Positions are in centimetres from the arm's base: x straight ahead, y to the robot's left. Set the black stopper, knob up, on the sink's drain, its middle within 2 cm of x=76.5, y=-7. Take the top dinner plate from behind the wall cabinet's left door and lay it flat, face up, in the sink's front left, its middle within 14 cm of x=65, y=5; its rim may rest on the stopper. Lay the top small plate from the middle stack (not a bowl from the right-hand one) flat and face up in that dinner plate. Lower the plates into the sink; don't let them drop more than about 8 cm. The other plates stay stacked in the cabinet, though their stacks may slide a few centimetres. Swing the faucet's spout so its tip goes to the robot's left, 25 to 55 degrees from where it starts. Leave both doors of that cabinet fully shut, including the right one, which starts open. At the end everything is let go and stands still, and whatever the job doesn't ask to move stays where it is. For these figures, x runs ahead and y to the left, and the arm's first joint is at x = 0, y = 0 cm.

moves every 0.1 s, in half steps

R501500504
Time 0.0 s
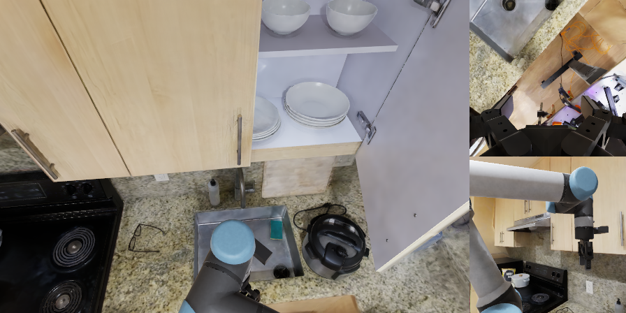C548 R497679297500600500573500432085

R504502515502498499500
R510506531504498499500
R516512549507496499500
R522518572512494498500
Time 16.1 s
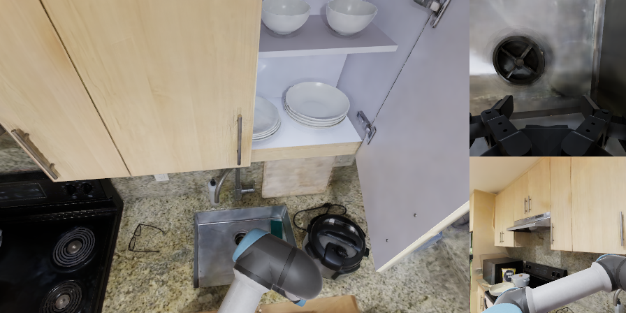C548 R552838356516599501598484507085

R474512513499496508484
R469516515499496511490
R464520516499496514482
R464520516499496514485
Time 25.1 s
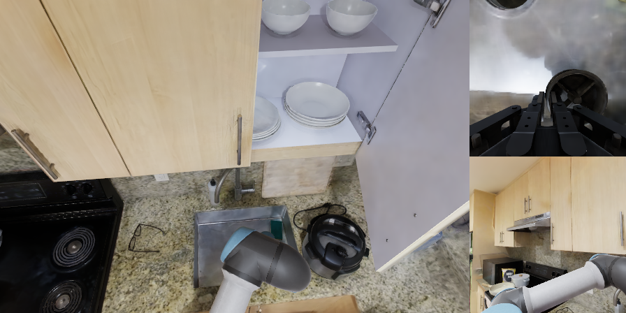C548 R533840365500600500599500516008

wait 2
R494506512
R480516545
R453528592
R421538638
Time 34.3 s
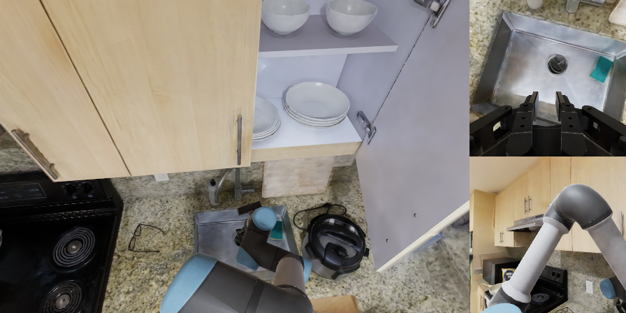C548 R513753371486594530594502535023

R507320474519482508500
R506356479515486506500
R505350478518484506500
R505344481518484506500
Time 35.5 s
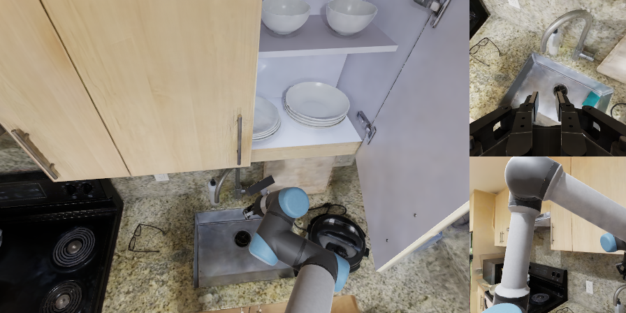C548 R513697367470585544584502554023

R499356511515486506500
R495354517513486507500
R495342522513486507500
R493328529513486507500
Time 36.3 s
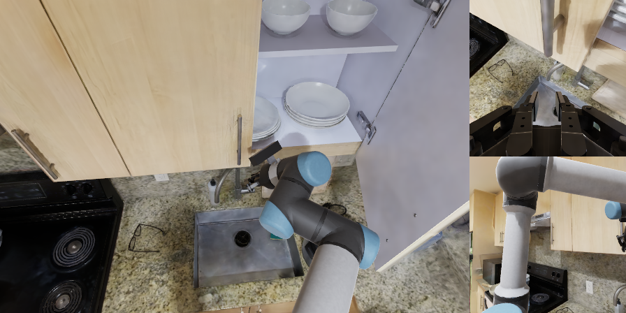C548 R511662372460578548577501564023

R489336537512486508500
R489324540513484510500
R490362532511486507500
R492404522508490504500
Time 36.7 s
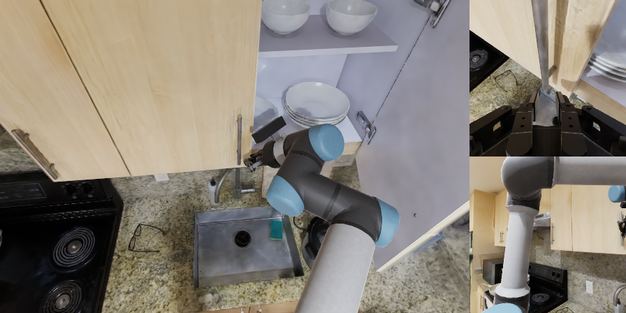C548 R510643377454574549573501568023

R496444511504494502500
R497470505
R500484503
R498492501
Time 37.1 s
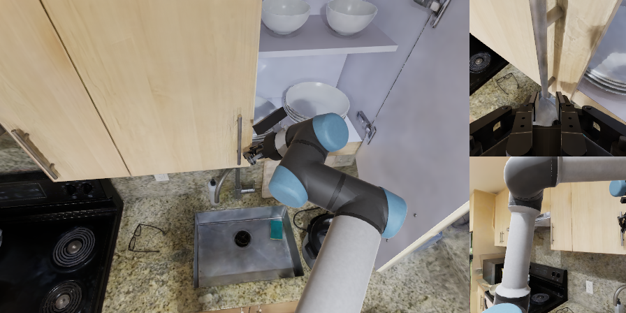C548 R510638378453574548572500570023

R500496500
hold
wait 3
R489502506
R480502514
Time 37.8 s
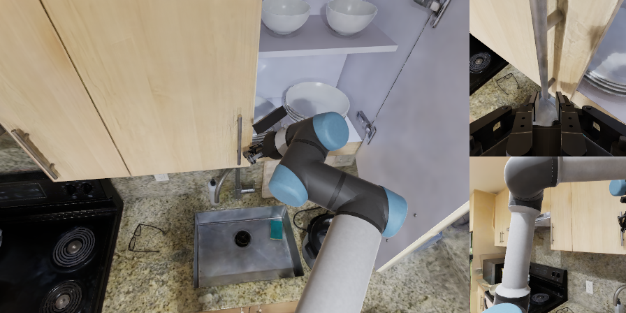C548 R509638378453573549572500570023

R471502518
R465502523
R463502527
R464500532
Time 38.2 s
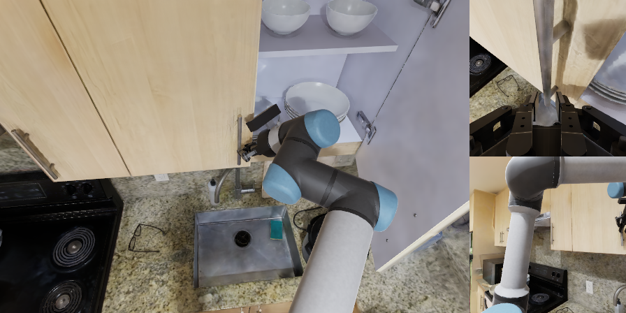C548 R506638380452573549572500570023

R465500533
R475500526
R482500519
R492500512
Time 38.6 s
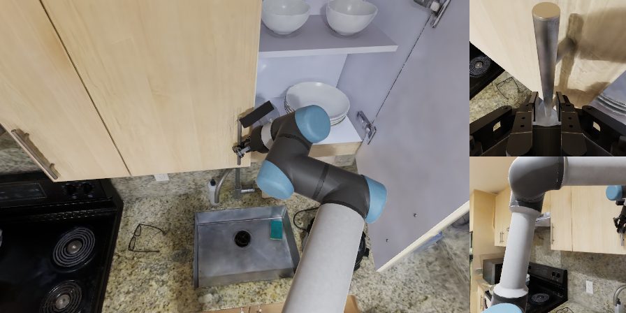C548 R502638383452573549572500570023

R495500507
R498500491500506500495
R498500478500510500495
R499500467500516500495
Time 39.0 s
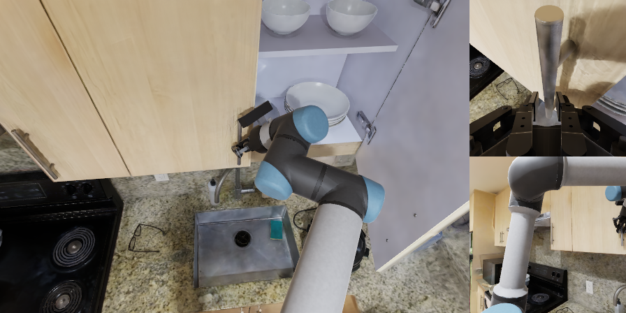C548 R501638383453573549573500568021

R499500457500518500490
R498500453500520500500
R498500450500520500500
R499500460500516500500
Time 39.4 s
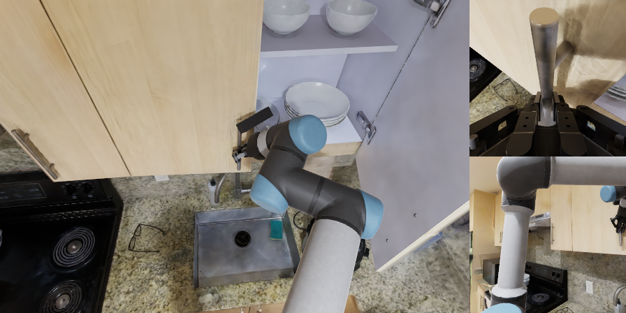C548 R501638378457573553578500563013

R497500458500516500505
R496500457500516500505
R495500455500518500505
R494500451500520500505
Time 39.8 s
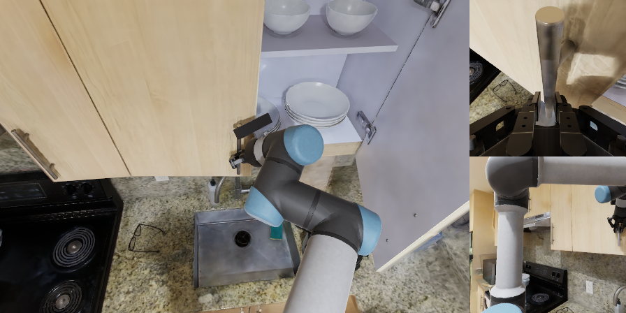C548 R500638373461573556582500557018

R495500450500522500500
R494500448500522500500
R496500460500518500500
R496500460500516500500
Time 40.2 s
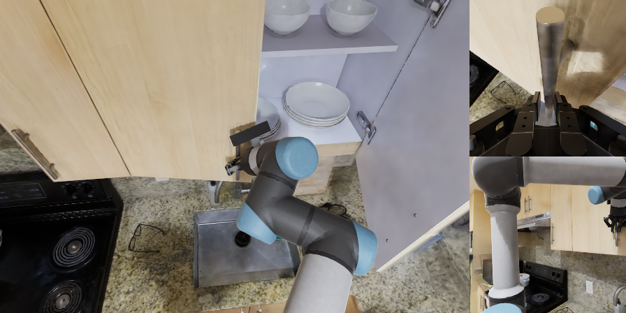C548 R500638368466573559586500550018

R493500459500516500500
R492500455500518500500
R491500454500520500500
R489502452500522500500
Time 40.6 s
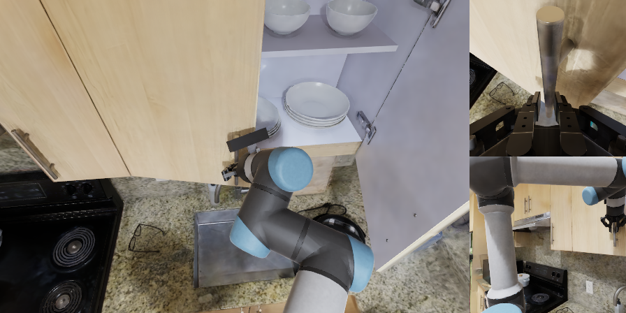C548 R499638364469573561589500545018

R488502450500522500500
R490502459500516500500
R489502460500516500500
R487502459500516500500
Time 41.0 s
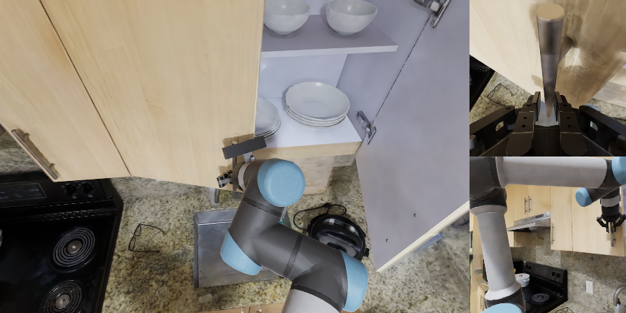C548 R497638358475573563593500537018

R486502457500518500500
R484502454500520500500
R482500453500520500500
R482500453500520500500
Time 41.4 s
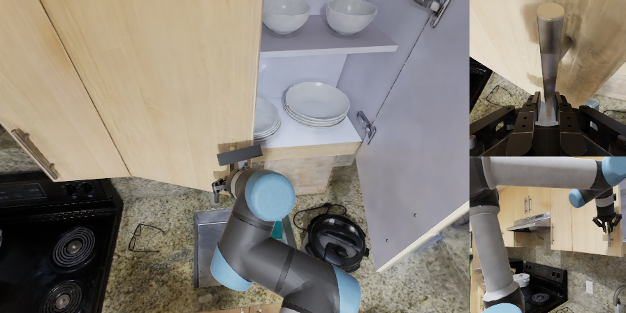C548 R496638353480573565596500529018

R485500463500516500500
R484502461500516500500
R483502463500516500500
R480502459500516500500
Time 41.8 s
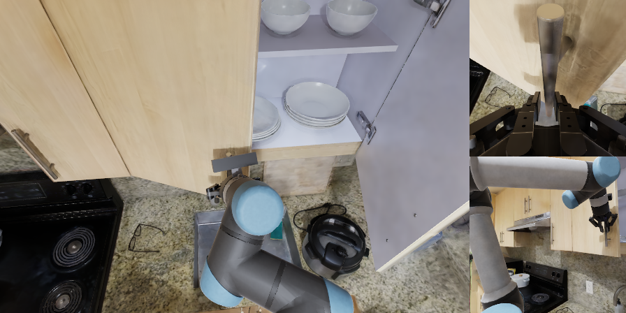C548 R494638349484573566597500524018

R478502456500516500500
R476502455500516500500
R476502455500516500500
R476502455500516500500
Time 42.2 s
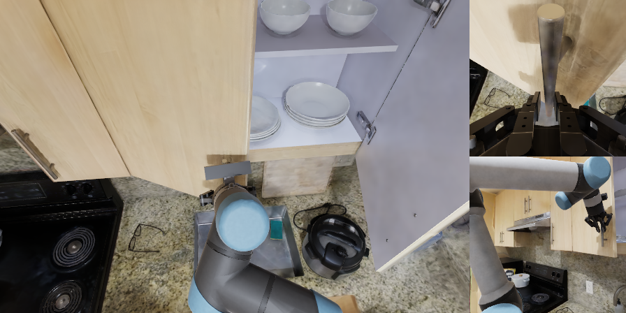C548 R492638344489573567599500517018

R481502464500514500500
R480502465500514500500
R478502464500514500500
R476502460500514500500
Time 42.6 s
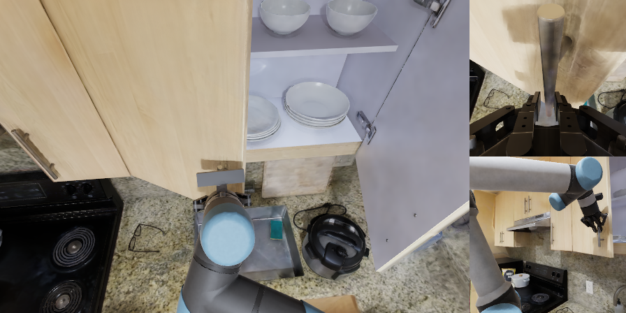C548 R489638339493573568599500510018

R475502459500514500500
R472502459500516500500
R472502459500516500500
R470502457500516500500
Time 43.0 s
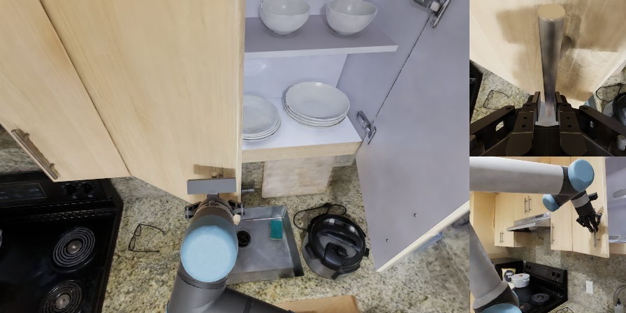C548 R486638335498573568600500504018

R475502463500514500500
R474502465500514500500
R474502465500514500500
R471502464500514500500
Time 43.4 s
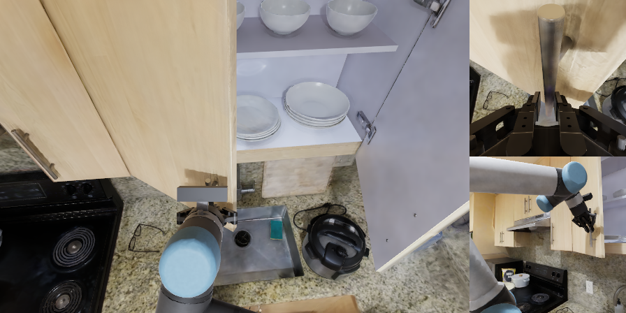C548 R483638330502573568600500498018

R470502463500516500500
R469502461500516500500
R466502461500516500500
R466502461500516500500
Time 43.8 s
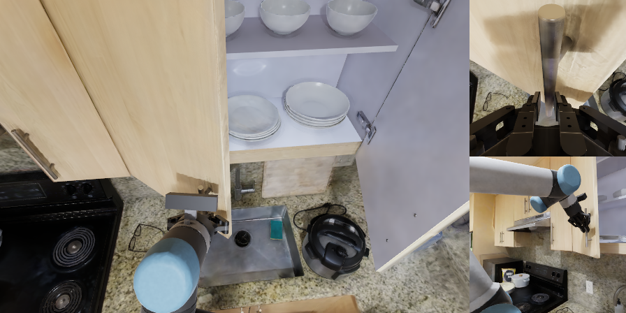C548 R479638326506573568600500491018

R471502467500514500500
R471502467500512500500
R469502468500512500500
R468502467500512500500
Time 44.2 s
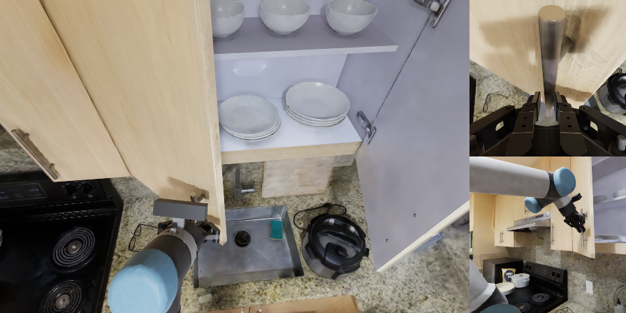C548 R475638322510573567599500485018

R465502466500512500500
R464502465500512500500
R462502466500512500500
R461502465500514500500
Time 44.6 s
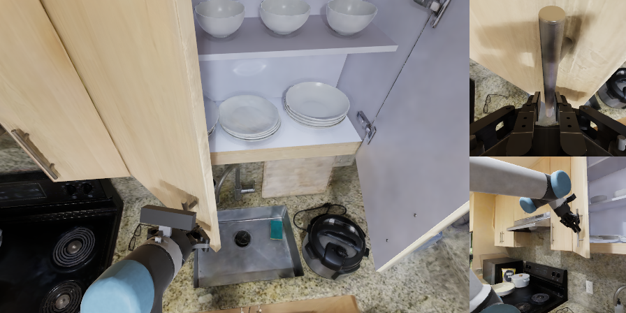C548 R471638319514573567598500480018

R468504470500512500500
R466502471500510500500
R466502474500510500500
R463502473500510500500
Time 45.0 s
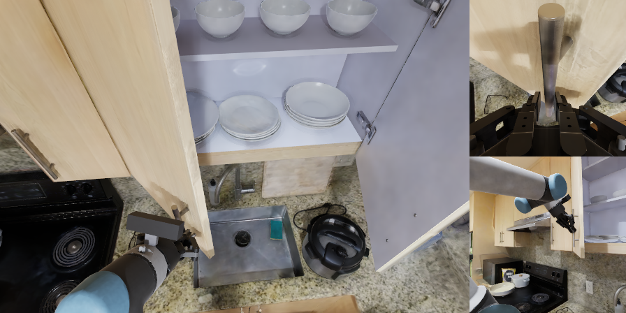C548 R467638315517573566597500476018

R462502472500510500500
R459502471500512500500
R459502471498512501500
R459500471498512501500
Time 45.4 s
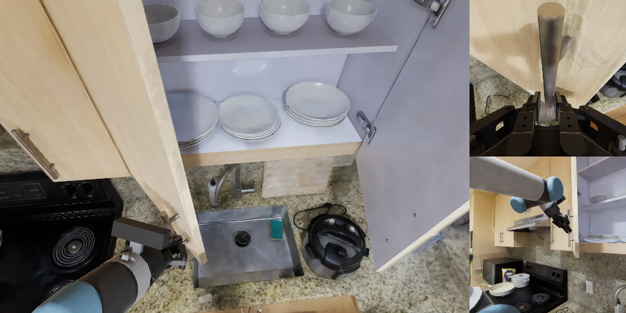C548 R462638312520573566596500471018

R466500476500510500500
R464500478500508500500
R464500478500508500500
R462500479500510500500
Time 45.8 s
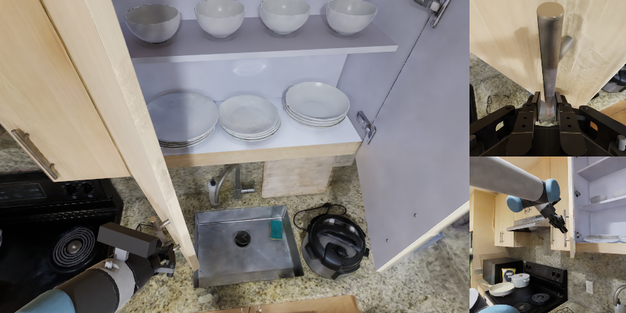C548 R458638309522573565595500467018

R460500479500510500500
R457500478500510500500
R457500478500510500500
R457500478500510500500
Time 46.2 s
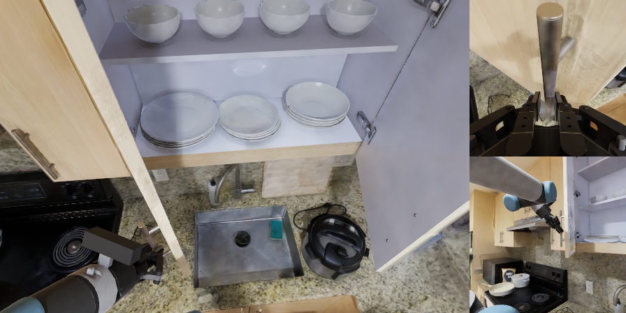C548 R453638306525573564593500463018

R464500480500510500500
R473500486500508500500
R482500491
R491500495499502498510
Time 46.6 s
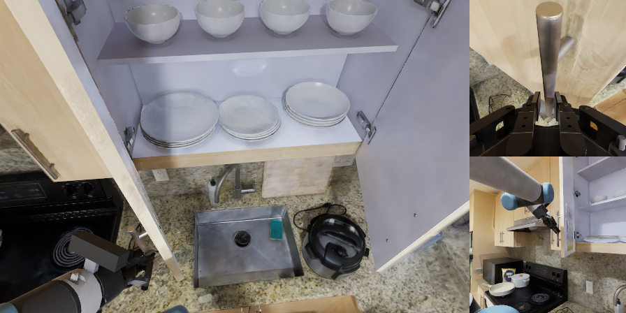C548 R449638305527573563592500460018

R496500498499500498510
R499500498499500498510
R500500500500500500510
hold
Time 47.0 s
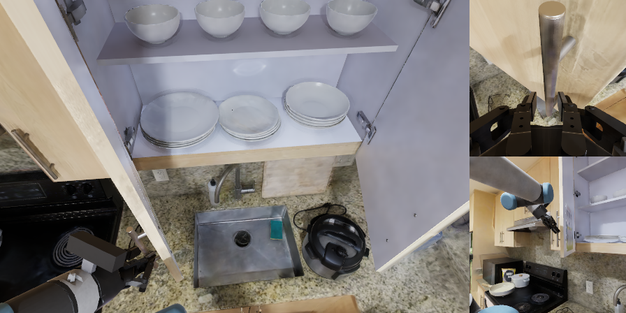C548 R449638304527573563592500460028

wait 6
R498498491
R495494484
R491490476
R489488473
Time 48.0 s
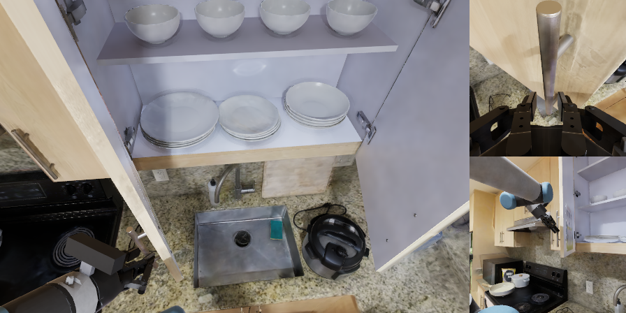C548 R448638304527573563592500460028

R489486473
R490486475
R490488478
R491488479
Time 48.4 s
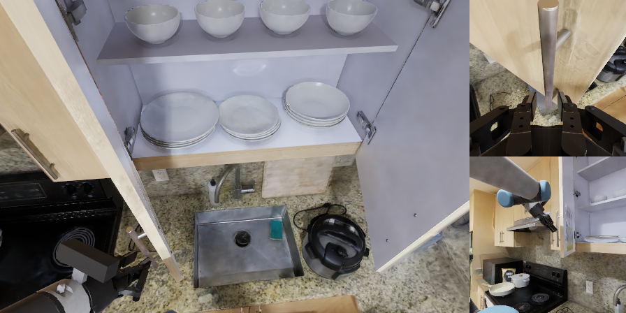C548 R447636300527573563592500460028

R491488482
R492488483
R493490485
R493490485
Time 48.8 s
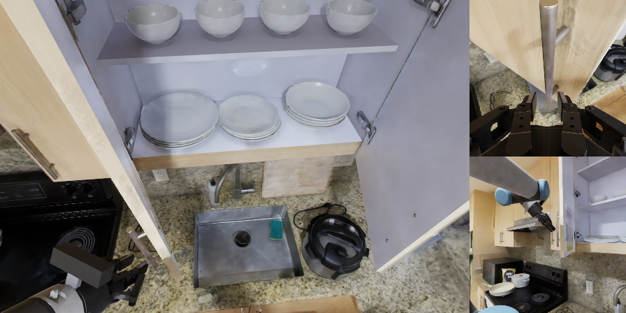C548 R446635299527573563592500460028

R494490487
R494492487
R496492488
R496492488
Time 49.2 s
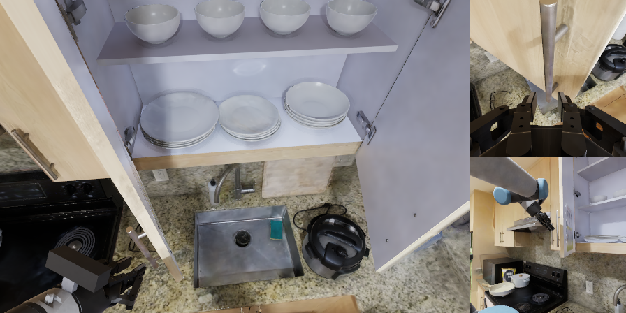C548 R446635297527573563592500460028

R495492491
R495492491
R495492491
R495492491
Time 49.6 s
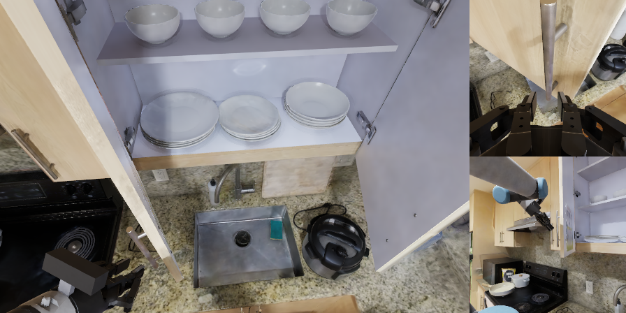C548 R445634296527573563592500460028

R495492491
R497494493
R497494493
R497494493
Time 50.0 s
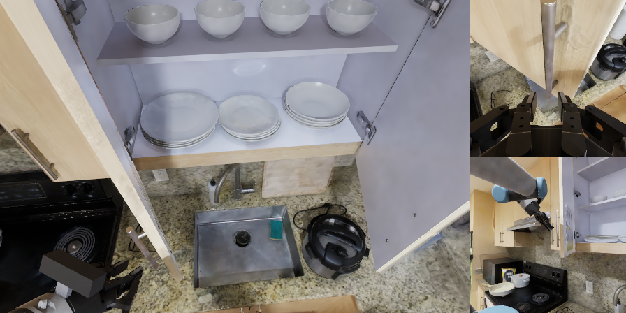C548 R445634295527573563592500460028

R495492491
R497492493
R498494494
R499494496
